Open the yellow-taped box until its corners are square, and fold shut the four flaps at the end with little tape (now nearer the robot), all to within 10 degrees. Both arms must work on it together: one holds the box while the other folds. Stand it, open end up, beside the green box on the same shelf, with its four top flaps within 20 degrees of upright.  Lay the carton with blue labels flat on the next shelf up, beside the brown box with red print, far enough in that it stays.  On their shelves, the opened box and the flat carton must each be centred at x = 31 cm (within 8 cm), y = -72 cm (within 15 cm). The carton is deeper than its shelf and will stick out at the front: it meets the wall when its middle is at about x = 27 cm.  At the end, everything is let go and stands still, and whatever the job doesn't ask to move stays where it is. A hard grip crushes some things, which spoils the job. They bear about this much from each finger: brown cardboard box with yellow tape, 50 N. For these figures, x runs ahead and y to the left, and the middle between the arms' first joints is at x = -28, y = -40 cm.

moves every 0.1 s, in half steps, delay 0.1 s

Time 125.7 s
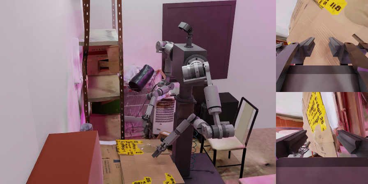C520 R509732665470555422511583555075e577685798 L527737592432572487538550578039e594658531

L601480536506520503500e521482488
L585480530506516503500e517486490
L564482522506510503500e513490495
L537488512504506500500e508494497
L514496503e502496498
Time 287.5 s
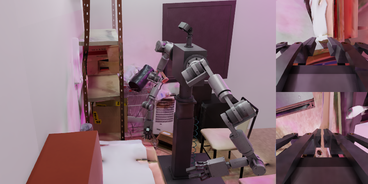C520 R522828800491600502402490515006e553682841 L567724530409537516537593493031e607629513

R481444490500492498494
R481444488500492498494
R481444488500492498494
R481444488500492496494
R479444488500492496494
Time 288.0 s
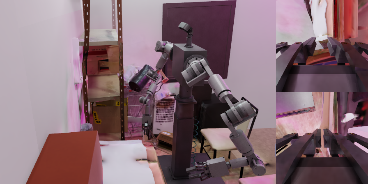C520 R518813797493600502401493508006e550678849 L567724530409537516537593493031e607629513

R479444488500492498494
R481442488500492498494
R483442488500492498494
R483444486500494498494
R483444484500492498494
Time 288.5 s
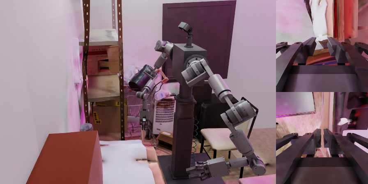C520 R513797793496600501400496500006e543675853 L567724530409537516537593493031e607629513

R488442483500494498494
R490442483500496498494
R492444483
R492444483500498500494
R494442481500496498494
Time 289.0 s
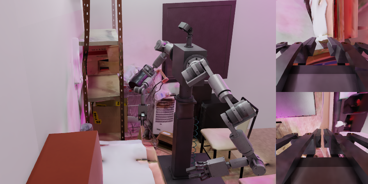C520 R510782788497600501400497496006e538673855 L567724530409537516537593493031e607629513

R496442482
R496442482500498500494
R496442482500496498494
R496442482
R494442479500498500494
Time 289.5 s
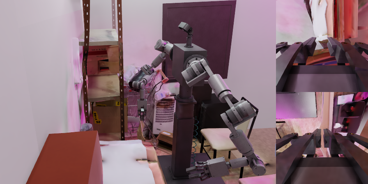C520 R509766783499600501400499493006e532671853 L567724530409537516537593493031e607629513

R494442479500496500494
R496442482
R497468490
R498492498
hold
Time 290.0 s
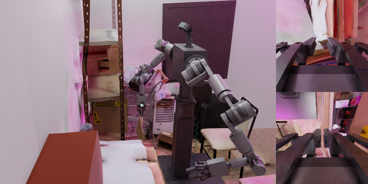C520 R507754779499600501400499491006e527671850 L567724530409537516537593493031e607630514

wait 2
L486504503500494504500e502510504
L450510515503482512500e501530514
L406516533508466519500e495554528
L371520550514452523500e488576541
L347520566522442524500e481596556
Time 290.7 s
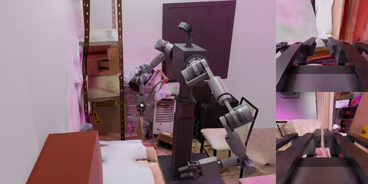C520 R508754779499600501400499491006e527671850 L553727534404527499527596503031e606638518

L337518583532436519500e467606571
L335516605543436510500e452608584
L337508633554444501500e439604595
L344494664565456496500e428594604
L353474689571470493500e423582609
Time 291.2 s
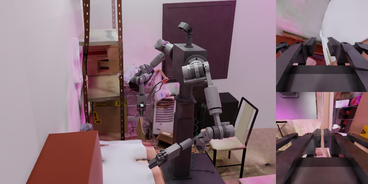C520 R508754779499600501400499491006e527671850 L510731562415529456506588547031e595664539

L368454700569486493500e421566607
L391434694565498494500e426548599
L417426671555504495500e438534584
L441430633540508498500e451522568
L468454579524506500500e472510538
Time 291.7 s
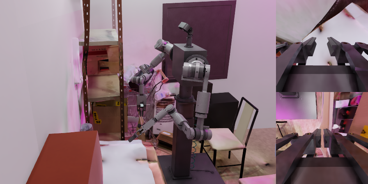C520 R508754779499600501400499491006e527671850 L481717611421556475506548587031e577679563

L489482529510502501500e489504515
L497496506
hold
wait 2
L499504508500502498500e496500504
L497514530499508494500e487500507
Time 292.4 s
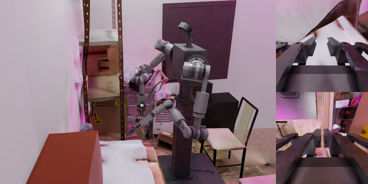C520 R508754779499600501400499491006e527671850 L479713618421558481508542591031e573680568

L494524558499518492500e477500510
L494534586501528488500e469498511
L498542608502534484500e458498518
L506546627502540482500e447496525
L515548640502544480500e441492528
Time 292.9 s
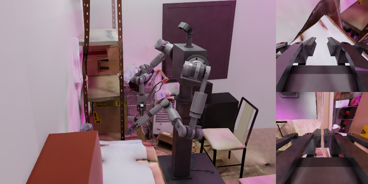C520 R508754779499600501400499491006e527671850 L478722639426567499534539586031e565680571

L524546647502546478500e435490532
L538542650502550478500e432486534
L546536647504552480500e432482534
L553528640504550480500e432478534
L560522628506546480500e432474536
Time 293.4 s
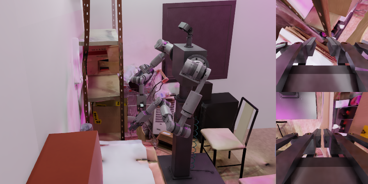C520 R508754779499600501400499491006e527671850 L487734679448580530576526560031e548676579

L563514615508544481500e434470534
L561506600506542482500e438468534
L560498588506536484500e442468535
L553492575507530487500e449468529
L546490563507526489500e455470526
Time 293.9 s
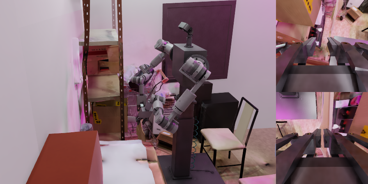C520 R508754779499600501400499491006e527671850 L504737707478584550596509527031e532668588

L537490552507522491500e464472523
L526488539505516492500e470478517
L517490528505510494500e479484514
L510494517502506496500e489490507
L504498504e496496504
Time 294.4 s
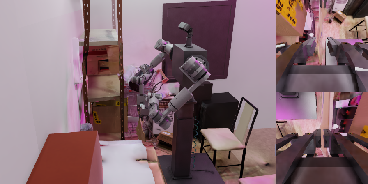C520 R508754779499600501400499491006e527671850 L512734718493582557599500511031e524662593

hold
hold
hold
hold
L500502502500500500511
L500504502500500500511
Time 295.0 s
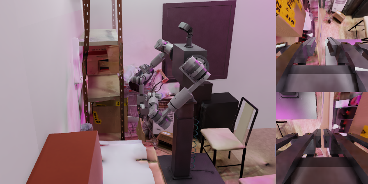C520 R508754779499600501400499491006e527671850 L513734719494582557599500510033e524662594

L500504502500500500508
L500504502
L500504504
L500504504
L500504504
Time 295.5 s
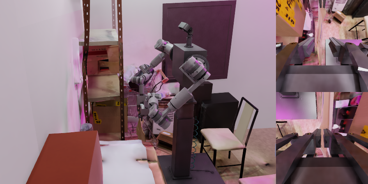C520 R508754779499600501400499491006e527671850 L512735719494582556599500511041e524662594

L500504502
L500504502
L500504504
L500504504
L502504502
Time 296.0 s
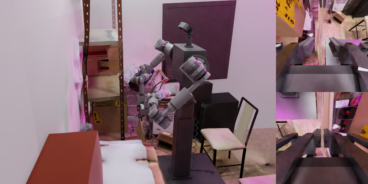C520 R508754779499600501400499491006e527671850 L512736720494582556599500511041e524662595

L502504502
L500504504
L500506504
L500504502
L500504502
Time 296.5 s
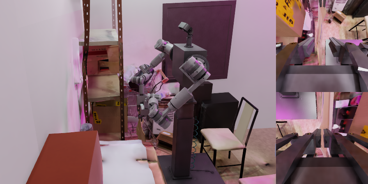C520 R508754779499600501400499491006e527671850 L512737720494582556599500511041e524663596

L500504504
L500504504
L502504502500500500512
L502504502500500500512
L500504504500500500508
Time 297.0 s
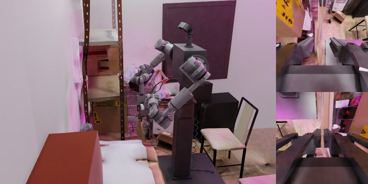C520 R508754779499600501400499491006e527671850 L512738721494582556599500511047e524663596

L500504504
L500504502
L500506502
L500506504
L502504504
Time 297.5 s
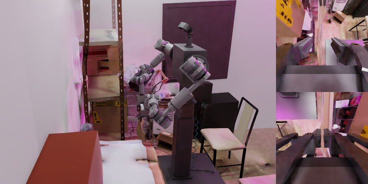C520 R508754779499600501400499491006e527671850 L512739722494582556599500511051e525663597

L500504504
L500504502
L502504502
L500504504
L500504504
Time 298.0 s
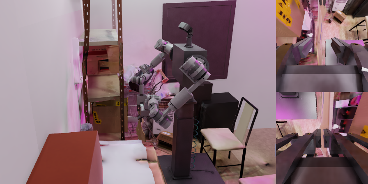C520 R508754779499600501400499491006e527671850 L512740722494582556599500511051e525663598

L500504502
L500504502
L500506502
L502506504
L502504504
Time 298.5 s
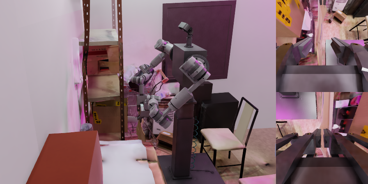C520 R508754779499600501400499491006e527671850 L512741723494582556599500511051e525663599

L500502502
L500504502
L500506504
L500504504
L500504502
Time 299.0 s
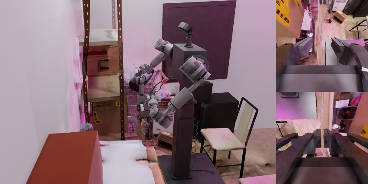C520 R508754779499600501400499491006e527671850 L512742724494582556599500511051e525664599

L500504504
L500504504
L502504502
L502504502
L500504504
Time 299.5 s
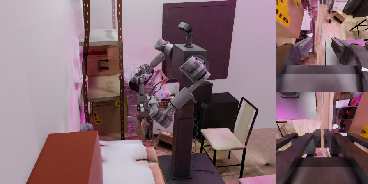C520 R508754779499600501400499491006e527671850 L512743724494582556599500511051e526664600

L500504504
L500504504
L500504504
L500504502
L502504502
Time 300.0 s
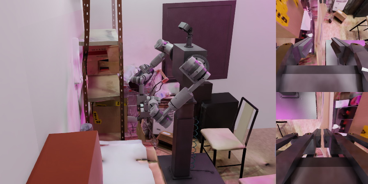C520 R508754779499600501400499491006e527671850 L511744725494582556599500511051e526664601

L502504504
L500504502
L500504502
L500504502
L500502504
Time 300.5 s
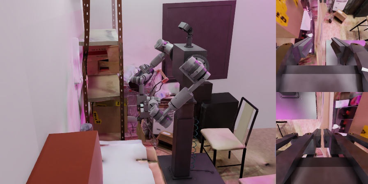C520 R508754779499600501400499491006e527671850 L511745726494582556599500511051e526664602

L500504504
L502504504
L502504502
L500504502
L500504504
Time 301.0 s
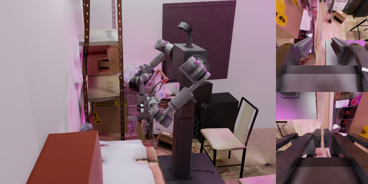C520 R508754779499600501400499491006e527671850 L511746726494582556599500511051e527664603

L500504504
L500504504
L500504502
L502504502
L502504504
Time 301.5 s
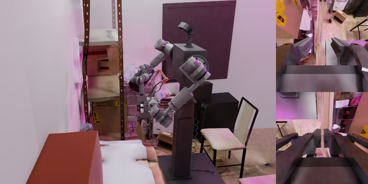C520 R508754779499600501400499491006e527671850 L511747727494582556599500511051e527664603

L500504504e492492503
L500504504e492492501
L498504502
L500504502
L500504504
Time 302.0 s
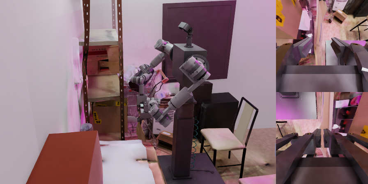C520 R508754779499600501400499491006e527671850 L512748728494582556599500510051e526664604

L502504504
L502504504
L500506502
L500504502
L500504504
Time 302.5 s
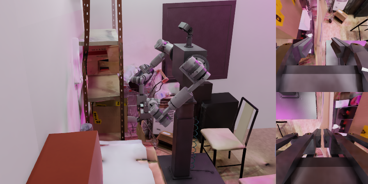C520 R508754779499600501400499491006e527671850 L511749729494582556599500511051e526664605

L500504504
L500504504
L502504502
L502504502e492492501
L500504504e490492503
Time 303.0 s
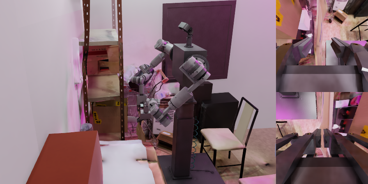C520 R508754779499600501400499491006e527671850 L512750729494582556599500510051e526664606

L498504504
L500504502
hold
L500502502
L500504504
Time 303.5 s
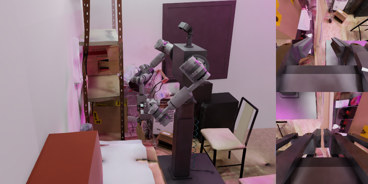C520 R508754779499600501400499491006e527671850 L511751730494582556599500511051e526663607

L500504504
L500504502
L500504502
L500504504
L500506504
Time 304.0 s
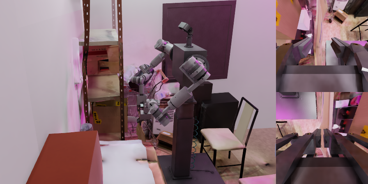C520 R508754779499600501400499491006e527671850 L511752730494582556599500511051e526663608

L500504504
L500504504e492492503
L500504504e490492503
L498504502
L500504502
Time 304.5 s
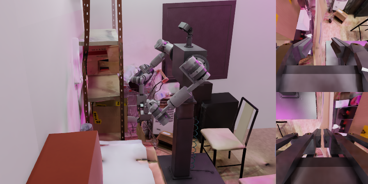C520 R508754779499600501400499491006e527671850 L511753732494582557599500510051e525662609

L500504504
L500504504
L500504502
hold
L500502502
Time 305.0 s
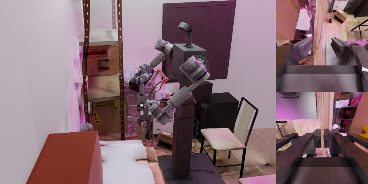C520 R508754779499600501400499491006e527671850 L511754732494582556599500511051e525662610

L500504504
L500506504
L500504504e492492503
L500504502e492492503
L498504502
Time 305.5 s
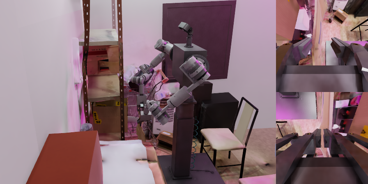C520 R508754779499600501400499491006e527671850 L511755733494582557599500510051e525661611

L500504504
L500504504
L500504504
L500504502
L498504502
